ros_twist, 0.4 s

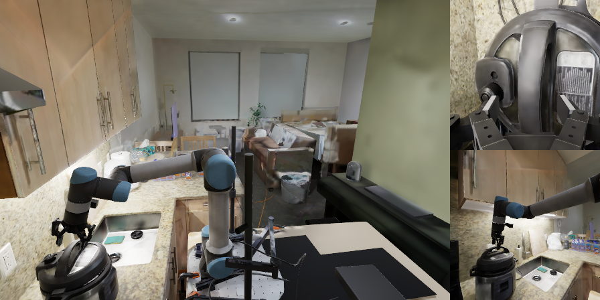R 547 173 463, 31 0 -95, -95 1 -31, 63. Camera 91 998 1042, -14 -95 -28, -99 15 0

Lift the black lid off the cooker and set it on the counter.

twist: {linear: {x: 0.000, y: -0.001, z: 0.000}, angular: {x: 0.00, y: 0.00, z: 0.01}}
gripper: {position: 0.023}
